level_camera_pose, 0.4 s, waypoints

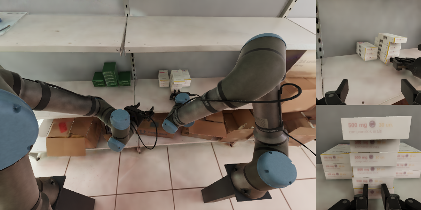R 166 723 722, -8 19 98, 100 0 8, 25. L -45 657 530, 40 18 90, 92 -9 -39, 87. Camera 748, 3 77 63, 100 -4 0
R542681431492519598600500508025 L489664383540518590592491461087

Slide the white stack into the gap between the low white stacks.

R541681436492519598600500508025 L489664383540518590592491461088
